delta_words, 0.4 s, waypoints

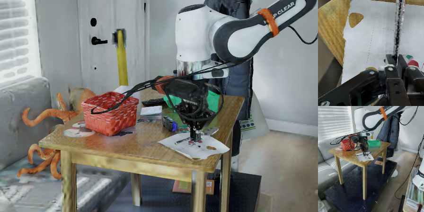R 100 450 1050, 5 100 1, -67 3 74, 7. Camera 486, 0 33 95, 100 0 0

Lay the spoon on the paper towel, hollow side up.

R left 10 down 9 away 2 tipaway 1 cw 1 close 7
